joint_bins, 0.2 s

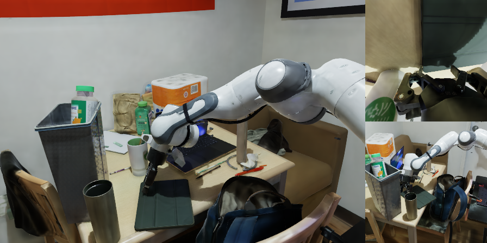R joints -17 70 38 -73 -12 138 -56, 731 212 13, 2 46 -89, -88 43 21, 89. Camera -45 495 612, 79 -48 -37, -53 -85 -4

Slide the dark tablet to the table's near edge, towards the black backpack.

128 126 128 124 127 128 125 255
